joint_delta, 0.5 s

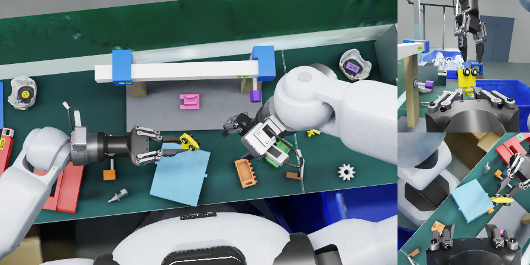R joints -88 -42 64 133 51 -7 -55, 247 -92 288, -8 34 -94, 76 63 16, 59. L joints 66 -32 -10 -117 -46 5 58, 267 14 247, -7 -99 -14, -99 5 12, 20. Camera 120 -3 1273, 17 -2 -99, -11 -99 0

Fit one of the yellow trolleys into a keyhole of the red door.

R438386610433612459535501 L487496510494504510498493
